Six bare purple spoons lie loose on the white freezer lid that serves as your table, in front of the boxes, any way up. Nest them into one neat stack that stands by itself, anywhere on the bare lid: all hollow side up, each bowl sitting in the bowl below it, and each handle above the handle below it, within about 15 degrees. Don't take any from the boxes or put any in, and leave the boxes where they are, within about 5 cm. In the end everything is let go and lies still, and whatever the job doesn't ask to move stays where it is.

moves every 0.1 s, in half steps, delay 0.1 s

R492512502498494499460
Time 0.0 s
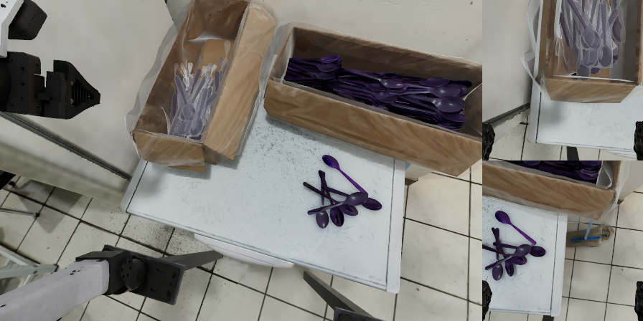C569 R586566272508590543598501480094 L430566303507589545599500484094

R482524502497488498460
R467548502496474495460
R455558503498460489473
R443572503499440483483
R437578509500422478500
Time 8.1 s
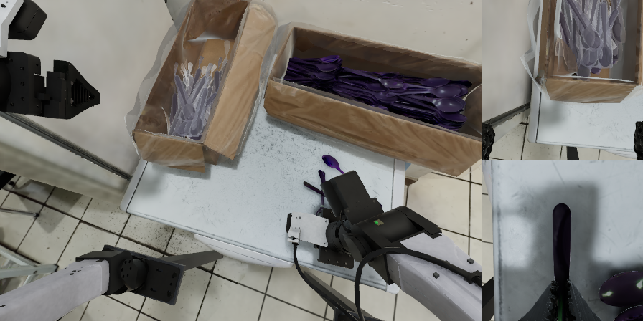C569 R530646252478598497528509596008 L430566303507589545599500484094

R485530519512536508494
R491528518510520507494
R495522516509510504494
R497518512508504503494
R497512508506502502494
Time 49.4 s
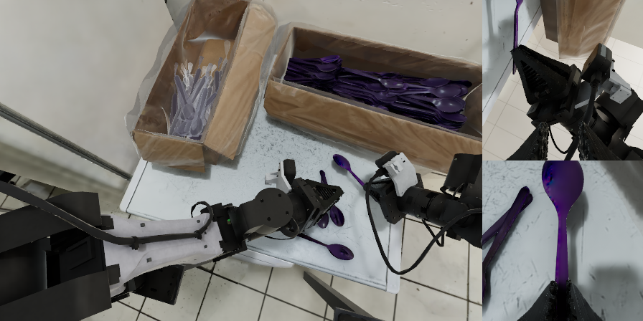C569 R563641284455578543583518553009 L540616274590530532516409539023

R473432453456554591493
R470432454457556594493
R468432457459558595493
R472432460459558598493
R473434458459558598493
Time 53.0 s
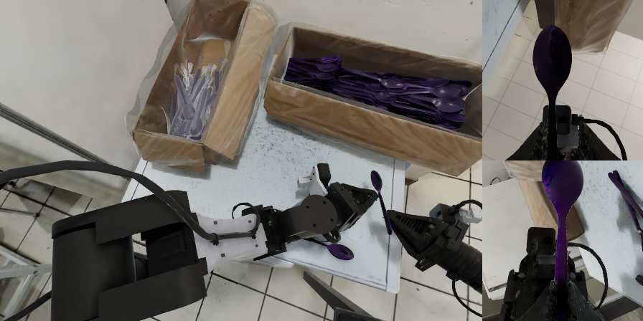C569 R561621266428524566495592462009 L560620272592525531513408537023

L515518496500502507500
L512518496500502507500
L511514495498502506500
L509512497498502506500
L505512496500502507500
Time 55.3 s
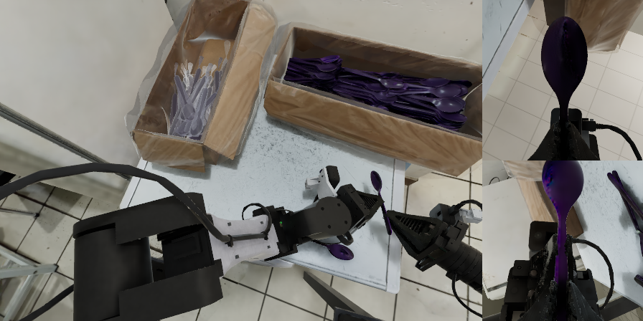C569 R561621266428524565496592462013 L563623272591529530517409537006

R500500500500500500516
L501492498
L501492498
L501492498
R510500499500504500500 L497492501
R520500499499508502500 L494492501498498499495
R533502500498504499500 L478496505503500502495
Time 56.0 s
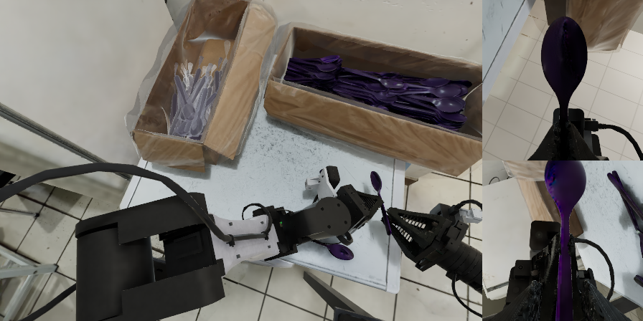C569 R562621266429524566496592462029 L563624271591529529517409537006

R547506502498500496500 L461498508507500504495
R543510507493482478500 L450502503523510515495
R530512505487466462500 L450496503541518525495
R519510508484454444500 L457482500558532531495
R513514509480448432500 L461486493572540540495
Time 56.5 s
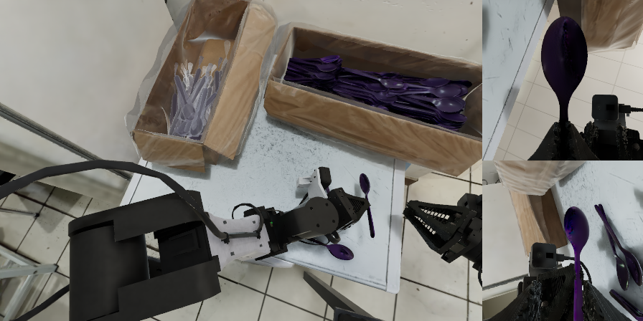C569 R573621271430539560521591465029 L557626271590533527528406521006

R506516509483450421500 L458506487578548549495
R512516510485452414500 L454526482582552554495
R519520515489458409500 L451536480581558556495
R529524524495464403500 L450536481582562554495
R537524534503470401500 L453532481579566550495
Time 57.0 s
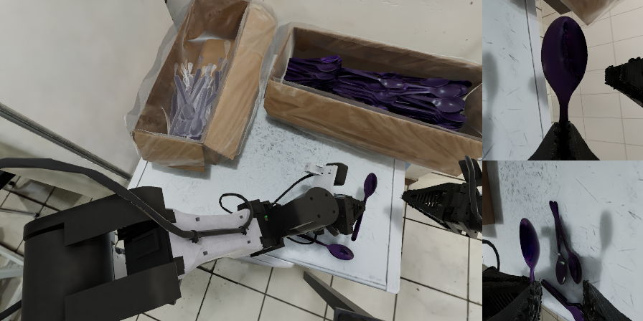C569 R573622275442573537570568477029 L554627269588544518547417470006

R542522542510476398500 L456528480579570547495
R545524544513484408500 L460522481578574542495
R543530540514492418500 L464514481577578536495
R543532536515500433500 L469506482574582530495
R540528534515504445500 L468506479572584529495
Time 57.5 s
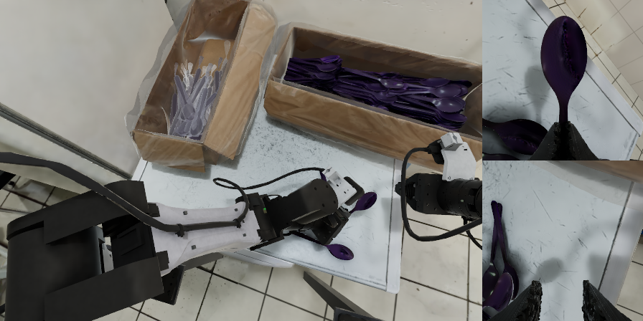C569 R574626280484593534598518500029 L548635265579562504535461415006

R535514530514506461500 L467506478568586524495
R530504527514508476500 L465510477563586520495
R524498521510508485500 L463514476554580516495
R517500514508508491500 L465516477546572514495
R514500512507508493500 L467516478536560512495
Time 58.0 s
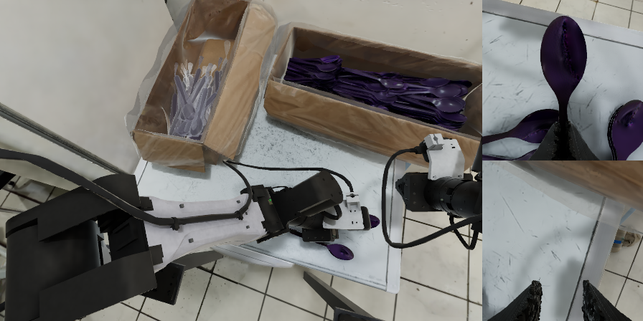C569 R577628283495593537600505501029 L545637262572569493493497400006

R511500512506506494500 L469518482526548512495
R509500508505506496500 L472516488512530510495
R506498506 L476512493503518509495
L477512495498508511495
L479512496495504511495
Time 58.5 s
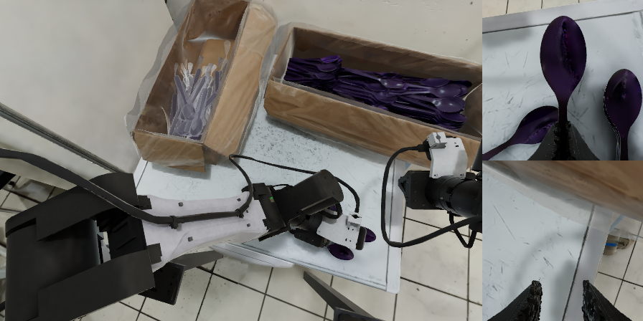C569 R579628284499592540600502498029 L544638260569571487469513406006

L479512496493502510495
L481510497493500510495
L482510498493500510495
L485506497494498508495
L492502497
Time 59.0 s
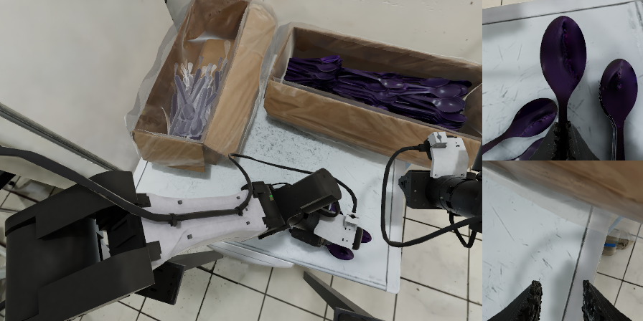C569 R579628284499592540600502497029 L542640260566574485468510406006

L497500498
hold
L502494501
L502494501
L502494501
L502494501
L503494499
L503494499
L502494501
L502494501
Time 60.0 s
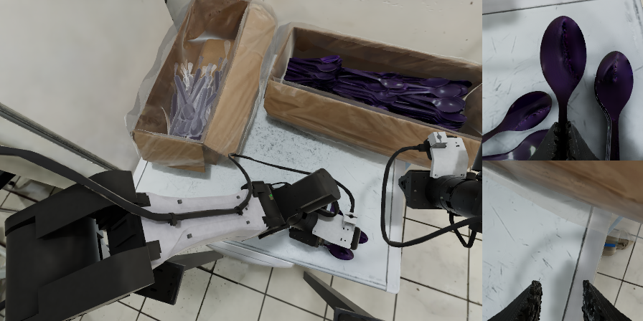C569 R579628284499592540600502497029 L541640260565575485468509406006

L492496473500506500495
L479496445498510503495
L469506434496512507495
L460522430492512512495
L464532450494508513495
L469538467494504513495
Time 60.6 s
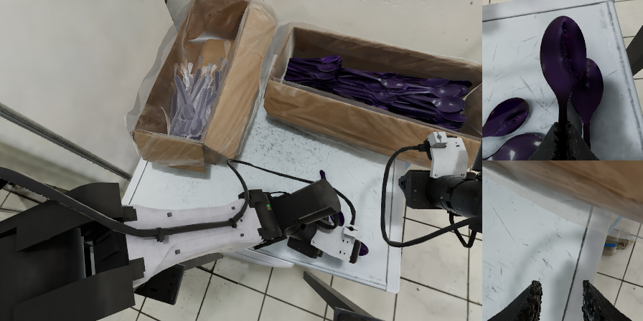C569 R579628284499592540600502497029 L539640253563575481464507407006

L477532480495502511495
L481532482495502511495
L481536482497504512495
L481538482497504512495
L481540485497502512495
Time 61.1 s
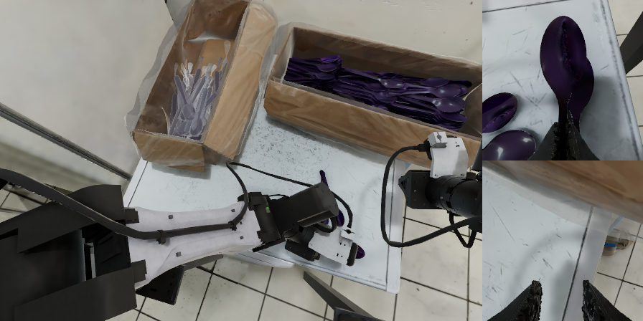C569 R579628284499592540600502497029 L538640253563576481464506407006

L481540490497502512495
L481540490497502512495
L482540488497502512495
L481540485497502512495
L481540485497502512495
L483540486497502512495
L482540488497502512495
L482536491498502511495
L487522491498502506495
L490512493
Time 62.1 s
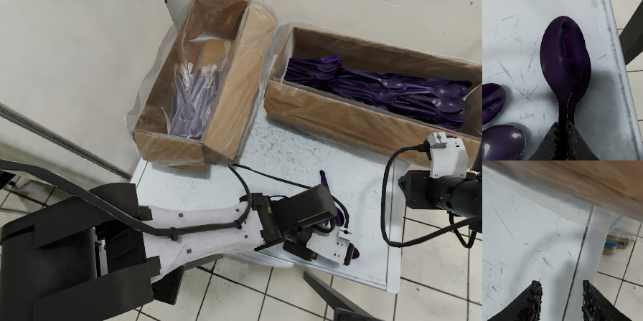C569 R579628284499592540600502497029 L536644252560578480464503407006

L492508494
L494506494
L498502496
hold
hold
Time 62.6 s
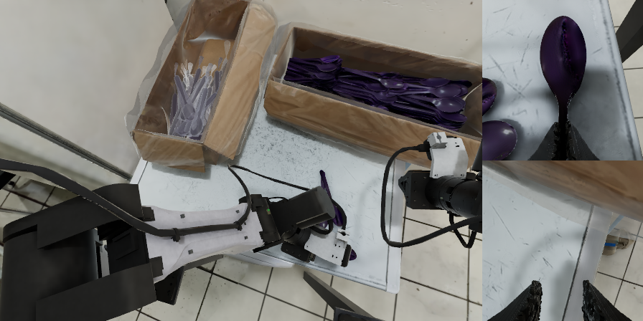C569 R579628284499592540600502497029 L535645251558578479463502407006

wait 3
L502502501
L502504501
L503506502
L503506502
L506504502
L506498502
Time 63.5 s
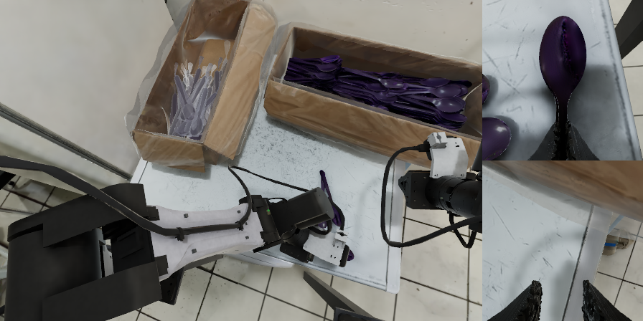C569 R579628284499592540600502497029 L534647251557579479463501407006

L508496503
L508496503
L508496503
L508496503
L508496503
L505498503
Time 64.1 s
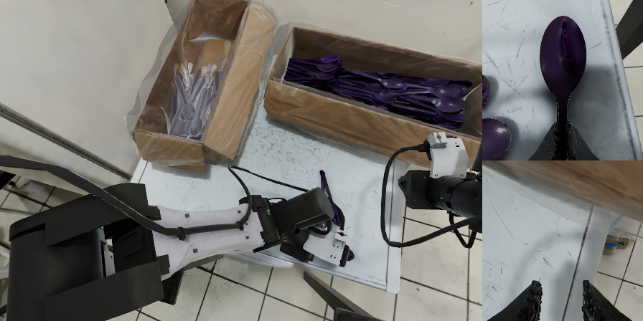C569 R579628284499592540600502497029 L535647251558579479463502407006

L503498502
hold
hold
hold
L500500500500500500522
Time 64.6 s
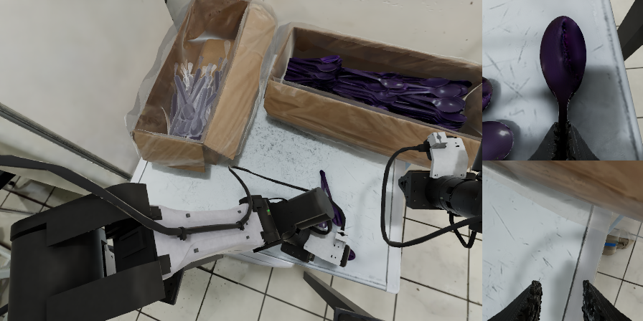C569 R579628284499592540600502497029 L535647251559578479463503407006

L500498500500500500522
L500498500500500500515
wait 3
L500496500
L500494500
L500488500
L500482500
L500472500
L500462500
R479504496498498499500 L484448502501498503500
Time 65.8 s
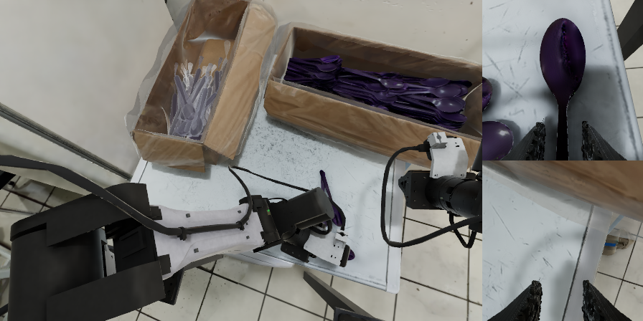C569 R579628284499592540600502497029 L535647251558579479463502407027

R459508492498496499500 L472432506
R430514487497490501500 L441422509505500503500
R419518485497490501500 L408428509506500506500
R407522484498488499500 L368444511504500515500
R400526484498488499500 L348452512502500518500
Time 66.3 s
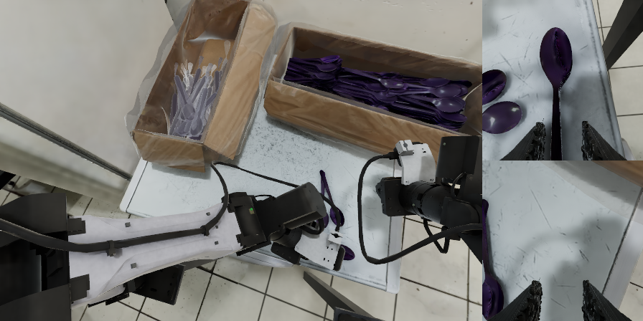C569 R563631280494593536599503510029 L525635252559579481463506407027

R412526492501490498500 L339454508501502517500
R426526499504496498500 L335458503498504518500
R454526508506502499500 L331464498494506513500
R469532511506504499500 L328468492491506511500
R491526513504508498500 L328474484487506508500
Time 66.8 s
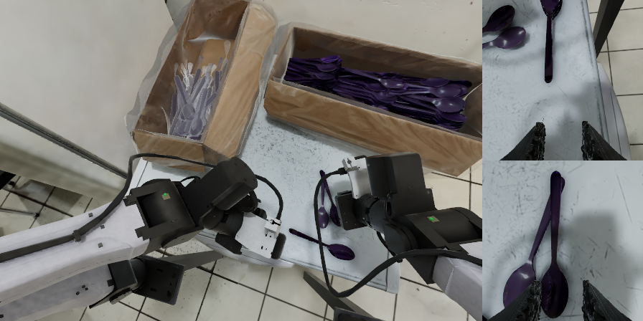C569 R547636276490594533598503520029 L500625258557581485465508407027

R500518514504508498500 L333474473487508506500
R503508517504508498500 L350478466486510503500
R504508515504506498500 L366482457484514502500
R504510512 L396486448483516501500
R505510511 L421486445484516499500
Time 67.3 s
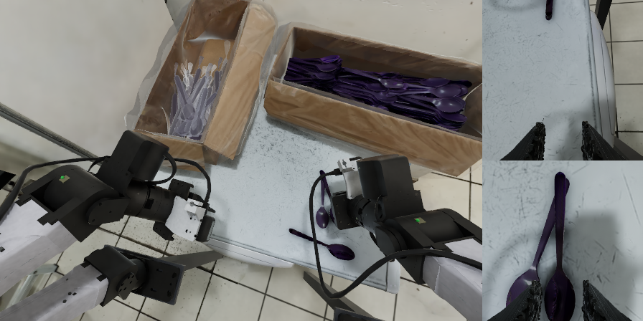C569 R546637277491593535598502518029 L470619263559580488469508405027

R504508508 L455482449487516498500
R502504504 L477482456488514497500
L491482463489510498500
L493482471489504498500
L495482475488500499500
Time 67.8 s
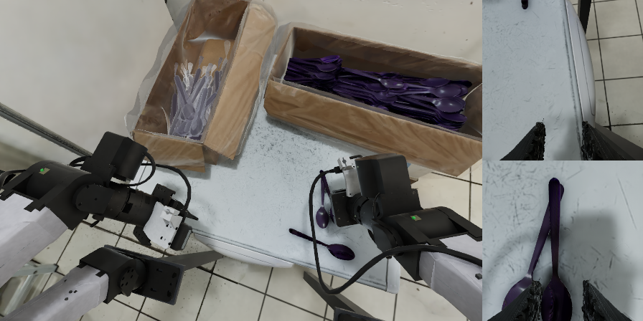C569 R546638278493593536599501517029 L466619259558579482463507408027

L494482477488498499500
L494484479490498501500
L495488482492498502500
L496494485494500501500
L497498491
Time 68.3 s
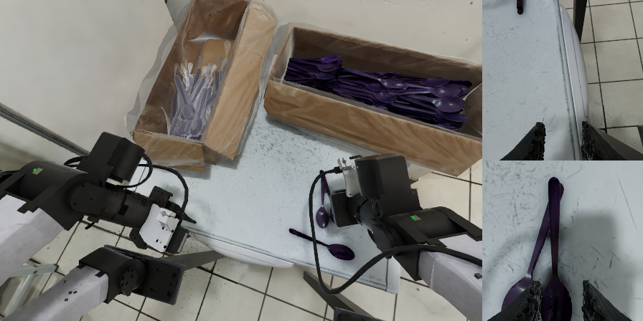C569 R546638278493593536599501517029 L465617257559578480463504407027

L499500494
hold
hold
hold
R496522502491498499491
R491544503482496498491
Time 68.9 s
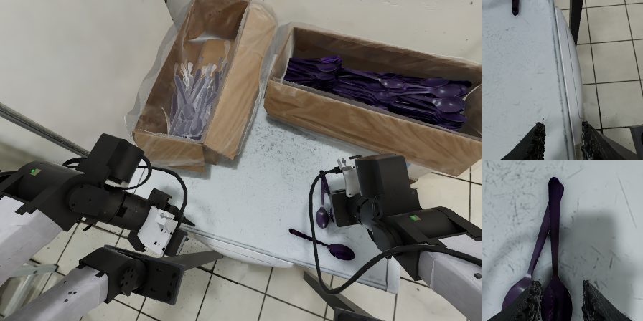C569 R546639278493593535599501517027 L465617256558578479462503407027

R491556506478496497495
R488544518482496498500
R488520528493496500500
R488508528
R492502523502498501500
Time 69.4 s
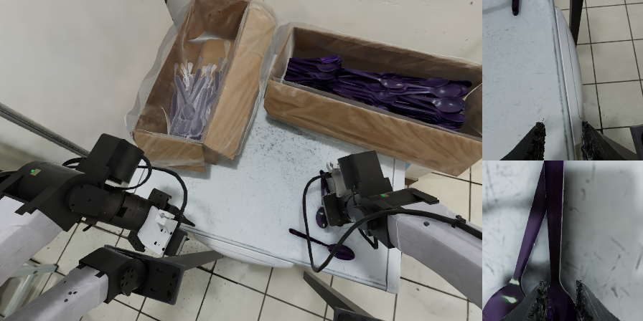C569 R546651275496598519598501518021 L465617256558578479462503407027

R491500521
R492500519501498503500
R495500516
R496500514
R493494517
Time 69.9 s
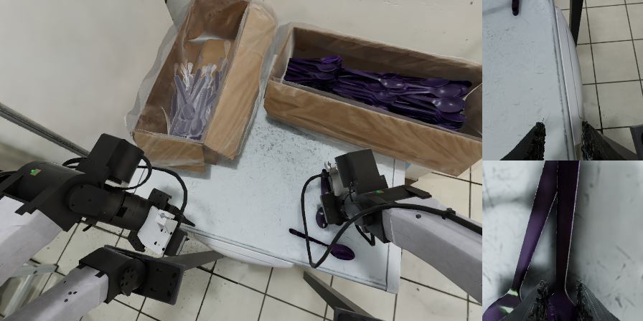C569 R546653276496598517598501518021 L465617256558578479462503407027

R494490520
R493490517
R493490517
R496492514
R497496508
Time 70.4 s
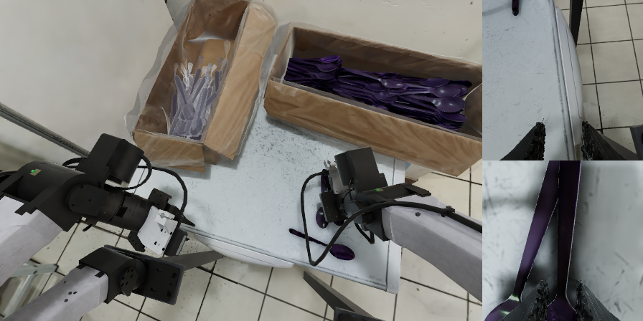C569 R546652278496598519598501518021 L465617256558578479462503407027

hold
hold
hold
hold
R498500499498500499480
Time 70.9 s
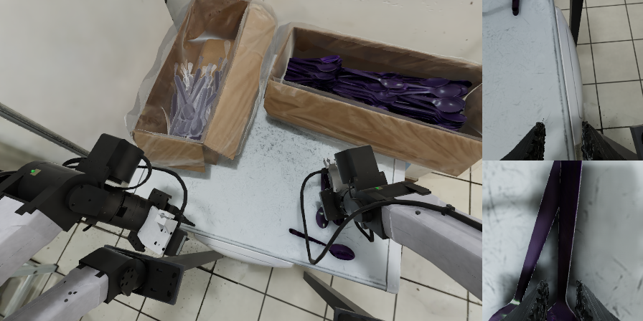C569 R545651278496598519598501519021 L465617256558578479462503407027

R498500499498500499480
R498500499497500501492
R501500496497500501492
R501502496497500501492
R501492496502500501492
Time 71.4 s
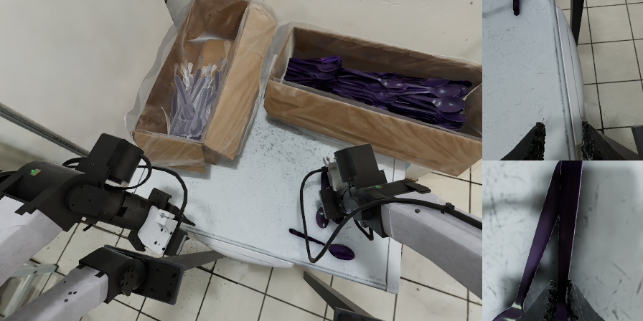C569 R545651279495598520598501519010 L465617256559578479462503407027

R499482497506500502492
R501464496506500502492
R502446494
R508430481501480498492
R510424473493460496492
R517430461487436494492
R520442444486420493492
